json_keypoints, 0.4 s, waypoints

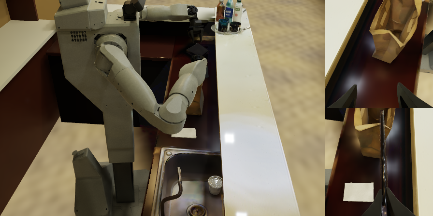R 451 -14 559, 15 64 -76, 99 -9 12, 5. L 524 522 547, 9 -70 -71, -99 -12 0, 50. Base. Head -6 57. Camera 148 -1655 1495, 5 82 -56, 100 -6 0
{"right": {"points": [433.0, -90.5, 649.5, 439.1, -13.0, 557.2, 463.9, -15.3, 560.3]}, "left": {"points": [512.8, 605.4, 632.4, 488.6, 517.2, 547.1, 558.5, 525.8, 547.4]}, "base": [0.0, 0.0, 0.000], "head": [-0.105, 1.003]}

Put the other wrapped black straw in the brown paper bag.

{"right": {"points": [538.0, 16.3, 683.8, 518.4, 74.4, 580.2, 537.3, 80.7, 582.0]}, "left": {"points": [512.8, 605.4, 632.2, 489.1, 517.2, 546.9, 558.1, 525.8, 547.3]}}
